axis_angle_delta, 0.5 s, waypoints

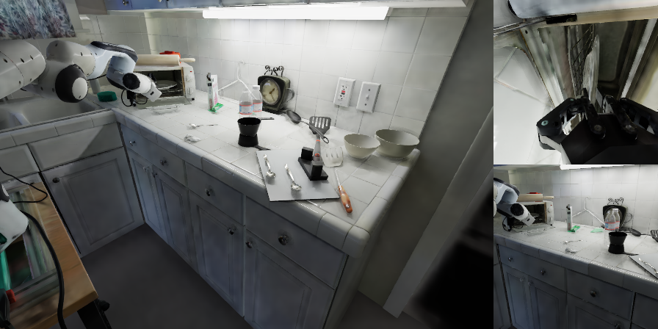R 777 586 96, 65 70 -29, 20 21 96, 23. Camera 133 -776 419, 62 60 -51, 70 -71 1

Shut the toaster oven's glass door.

position: -6.1 -5.9 1.3; rotation: -0.74 0.59 0.33 4.9; gripper: 2.4
